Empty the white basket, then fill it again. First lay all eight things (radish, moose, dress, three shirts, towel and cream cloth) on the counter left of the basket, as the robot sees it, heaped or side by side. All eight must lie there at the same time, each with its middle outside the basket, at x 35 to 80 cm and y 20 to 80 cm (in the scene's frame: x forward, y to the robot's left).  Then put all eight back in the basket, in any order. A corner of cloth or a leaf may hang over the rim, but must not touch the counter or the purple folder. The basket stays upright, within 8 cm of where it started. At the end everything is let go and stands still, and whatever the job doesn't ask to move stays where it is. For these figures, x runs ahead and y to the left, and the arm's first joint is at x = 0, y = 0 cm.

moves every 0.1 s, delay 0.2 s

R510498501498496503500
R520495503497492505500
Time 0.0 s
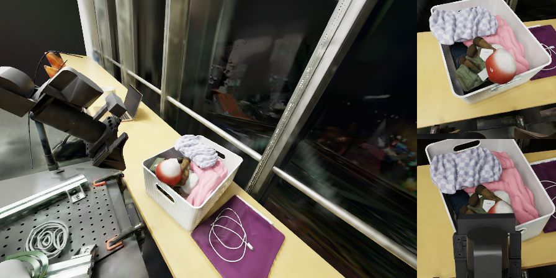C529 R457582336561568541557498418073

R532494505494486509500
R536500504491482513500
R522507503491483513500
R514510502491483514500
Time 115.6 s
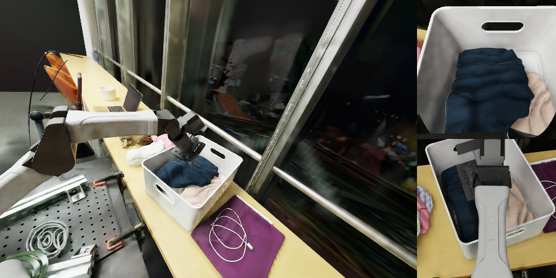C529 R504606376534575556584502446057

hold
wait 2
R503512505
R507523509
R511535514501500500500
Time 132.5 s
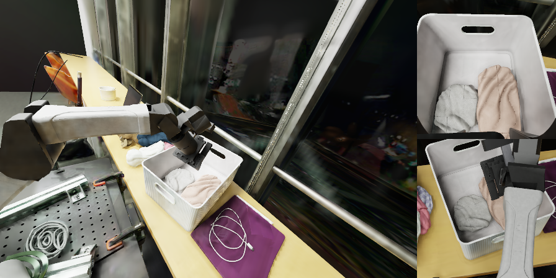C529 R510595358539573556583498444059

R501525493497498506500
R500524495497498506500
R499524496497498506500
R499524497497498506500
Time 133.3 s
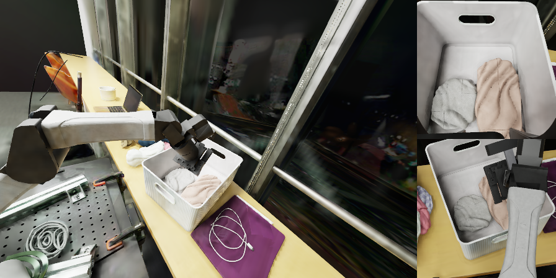C529 R510601357535576554584500445059

hold
hold
hold
hold
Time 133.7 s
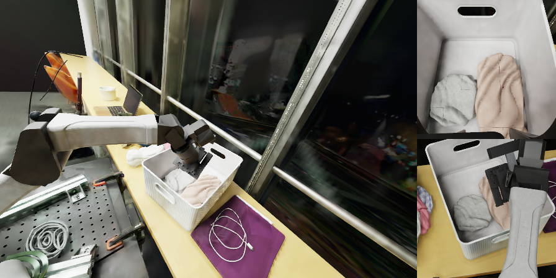C529 R510603356533577554584502446059

R501511501498500501505
R502524502496500502505
R504538503494500503505
R505551503493500504500
R506554503492501504500
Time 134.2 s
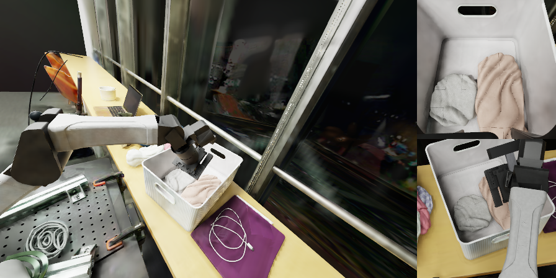C529 R510605356532578554584502446064

R507554504492501503500
R508549506493501502500
R509541510495500500500
R509534511496500498500
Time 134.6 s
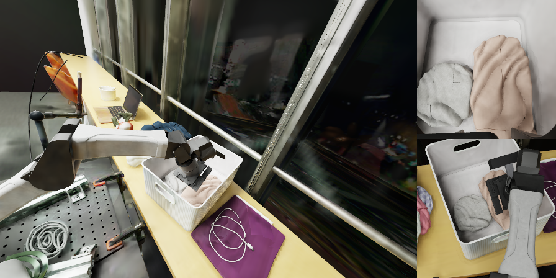C529 R511620355527583549584505445064

R511526513498500496500
R514520514499500495500
R514520515500500495500
R513524515500501495500
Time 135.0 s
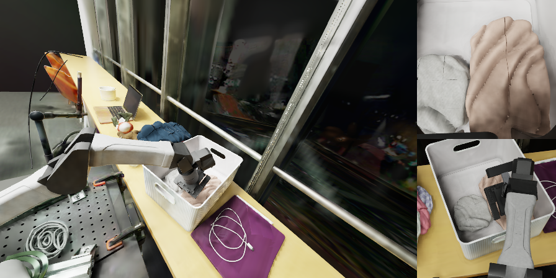C529 R511632357524586546584506446064

R509519512499501496500
R508513511499501496500
R506511509499501497460
R505510508499501498460
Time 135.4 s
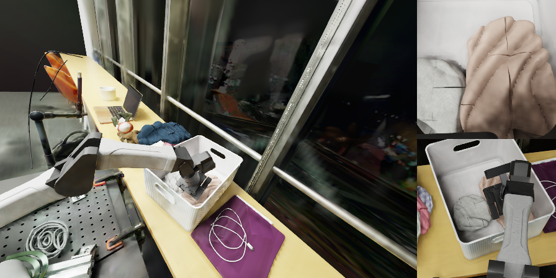C529 R514636359526585546584504446064

R505506507500501497460
R506506505500501497460
R505506505499501497460
R505506505499501498460
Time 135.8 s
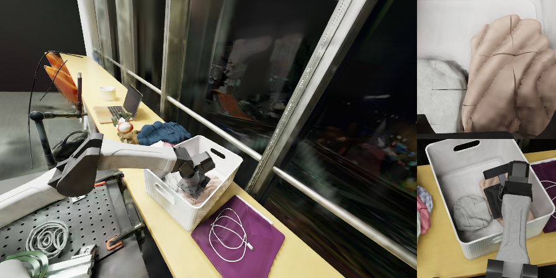C529 R514637360525585546585504447051

R503490503500501497490
R501474501502501497490
R497452498504501496490
R494429497506501495490
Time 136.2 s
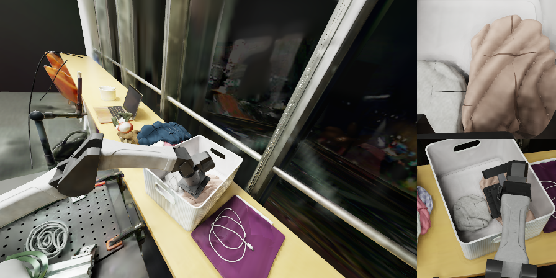C529 R514638361526585546584503446051

R491414496508501494490
R492423498508500494490
R490425498509499494490
R490449497506499498490
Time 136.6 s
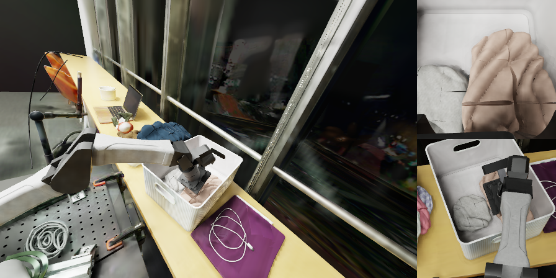C529 R514627361530583548584501446051

R489466496504500500490
R491476495503500501490
R492476495503500501490
R493475496503500500490
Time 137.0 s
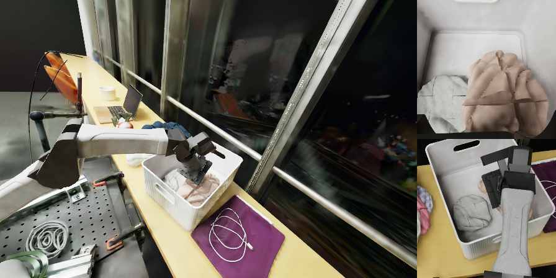C529 R513618361533580551584500446051

R493475496503500500490
R495475497503500499490
R497478498503500498490
R499486499
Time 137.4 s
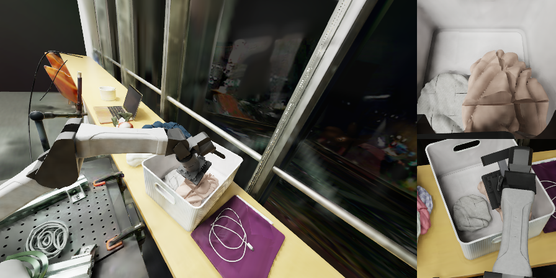C529 R512616361531580551584502446051

R500498500
R500507500
R500510500
R500510500
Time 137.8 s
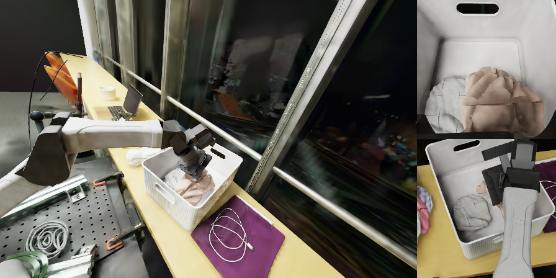C529 R511609360534577554584501446051

R501507501
R502505501
R503504501
R503504501
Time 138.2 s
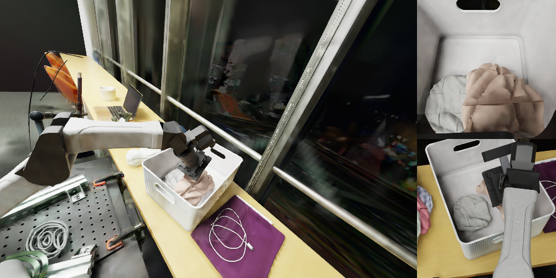C529 R511610360532578553584502446051

R503504501
R502504501
R502504501
R502503501
R502501501
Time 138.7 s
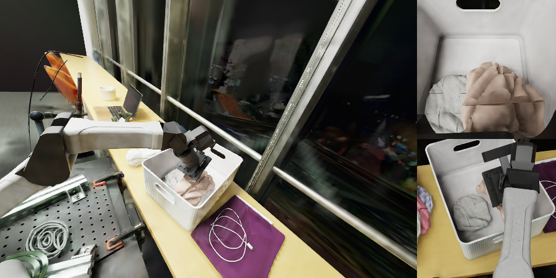C529 R511611360532578553584502446051

R502500501
hold
R502498500
R501497500
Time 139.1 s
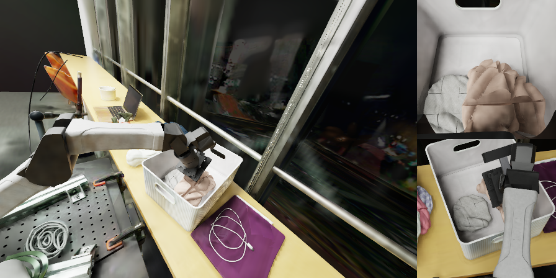C529 R511612360532579553584502446051

R501497500
R501497500
R501497500
R500497500
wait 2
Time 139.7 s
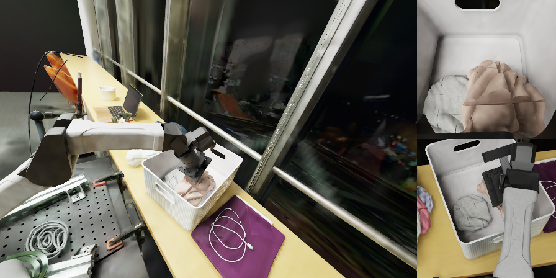C529 R512612360533578553584502446051

hold
R498485500502500499490
R497471501505500497490
R495448503509500494490
R493427504514500492490
R492407505518500489490
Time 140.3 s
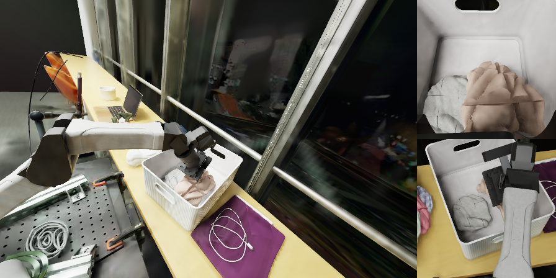C529 R512611361533578554584502446051

R494420504515499490490
R494419504516499489490
R492422507517499489490
R488420509519499489490
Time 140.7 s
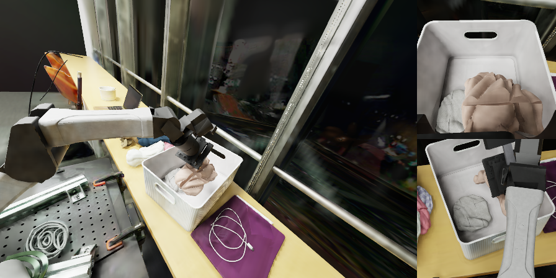C529 R511593362539568562584501446051

R480418519519498489490
R473419529518498489490
R468438537513497492490
R464458543509496495490
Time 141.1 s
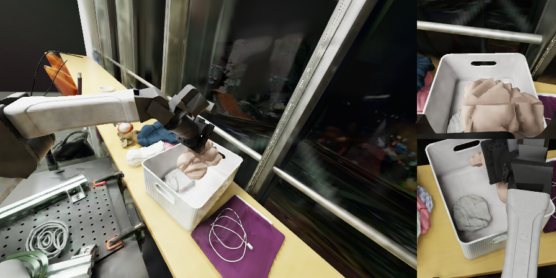C529 R510574364546555570583501445051

R464472544506496497490
R467479540504498498490
R470481534504500498490
R472482532503501497490
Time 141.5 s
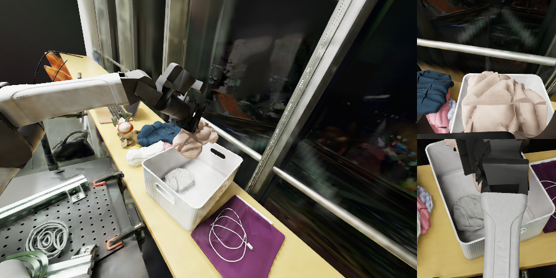C529 R500565378544548576586502449051

R482481520503502496490
R481482521503502496490
R479483524504502496490
R475483530504501496490
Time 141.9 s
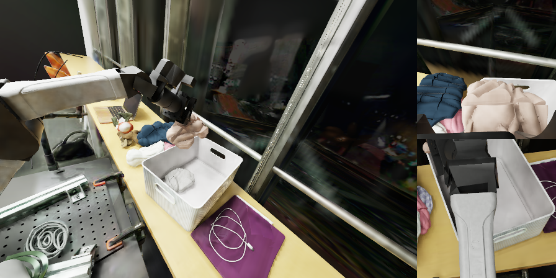C529 R492565389542548577587502451051

R480485522504501497490
R477485525504500497490
R478485527505501497490
R476487532505501496490
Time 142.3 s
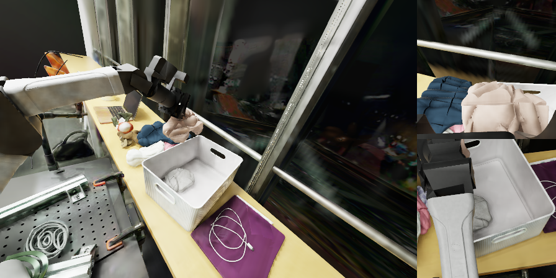C529 R485564398542546578588502452051

R484488523505501496490
R482492526504501497490
R482498529504501498490
R479503534503501498490
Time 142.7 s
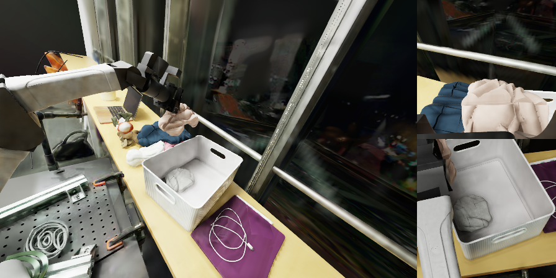C529 R478562406542543580588501453051

R479511537
R477519539501500500490
R480521535
R485527531499501501490
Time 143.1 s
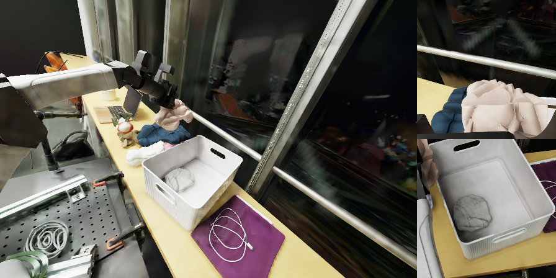C529 R471563416542541581589500454051

R487530528498502501490
R490528523498502501490
R490531522497502501490
R489533521497502501490
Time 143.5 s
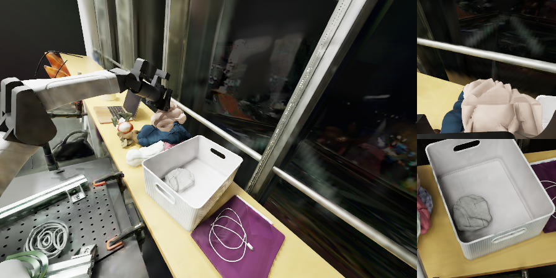C529 R464571425540544581590501456051

R491531519497502501490
R490535518496502502490
R490536517496502502490
R492534515497502502490
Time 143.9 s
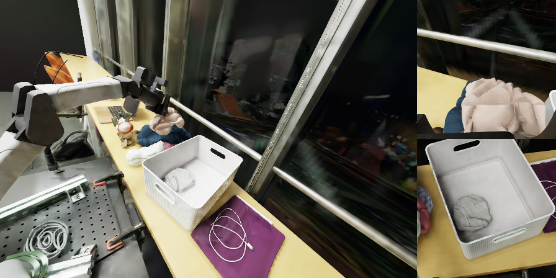C529 R461580430539548579589500455051

R493526513
R494521511499501501490
R495519510
R495520509498501501490
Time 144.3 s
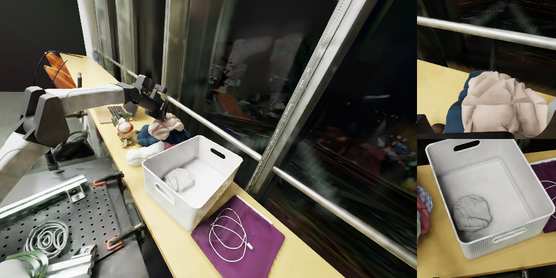C529 R459589434539552576589500454051

R494519509
R493516508
R493512508
R494510508500500500490
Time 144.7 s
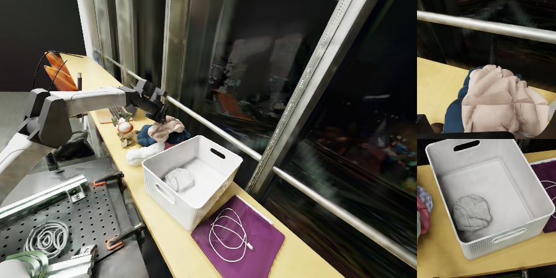C529 R458594435539553575589500454051

R494512508
R494514506
R495513505
R495512504
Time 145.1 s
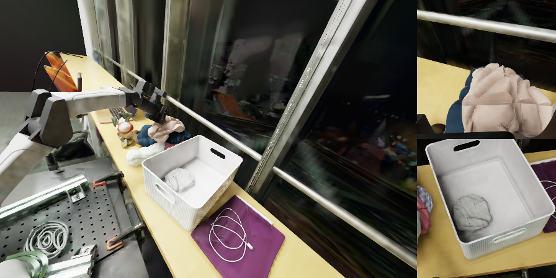C529 R458595437539553575589500454051

R496512504
R495513503
R495513503
R495512502
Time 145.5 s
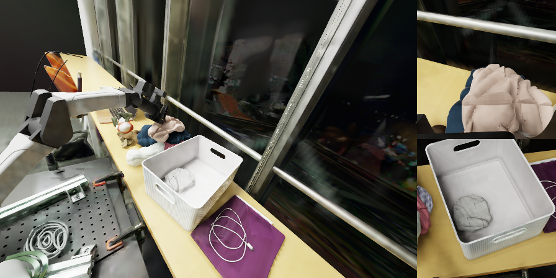C529 R457595437540552576589500453051

R497509502
R499505501
R501502500
R502499499
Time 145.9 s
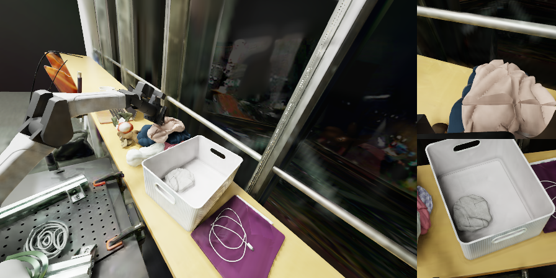C529 R456598438539554575589500454051

R502497499
R501497499
R501497499
R501498499
R501497499
R500497500
R499497500
R499498500
R500502500
R500507499
R500511499
